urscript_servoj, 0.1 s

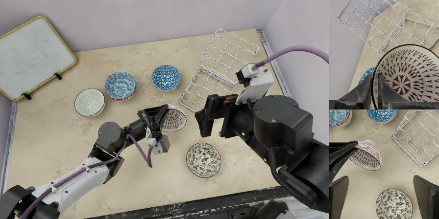R joints 29 64 71 -39 11 23, 298 -162 286, 82 23 -53, 12 -97 -23, 87. L joints -36 106 48 59 33 47, 368 -49 165, 36 -93 -1, -64 -24 -73, 6. Camera 143 -16 738, 36 -4 -93, -15 -99 -1
servoj([0.5045, 1.1136, 1.2378, -0.6829, 0.2004, 0.3968]) # right
rq_move(0) # right
servoj([-0.6271, 1.8576, 0.8335, 1.0235, 0.5738, 0.8269]) # left
rq_move(237) # left

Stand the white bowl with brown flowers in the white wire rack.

servoj([-0.6393, 1.9390, 0.9383, 1.1977, 0.7056, 1.0048]) # left
rq_move(255) # left
